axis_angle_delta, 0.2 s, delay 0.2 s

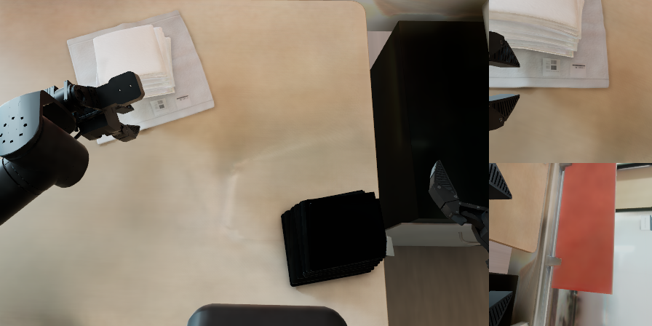R 379 -362 272, 94 21 -26, 22 -97 3, 108. L 494 265 112, 32 -14 -94, -91 -34 -26, 36. Camera 147 12 962, 28 0 -96, 1 -100 0

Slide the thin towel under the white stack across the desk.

left position: 1.6 -1.0 -3.3; rotation: -0.35 0.94 0.06 4.5
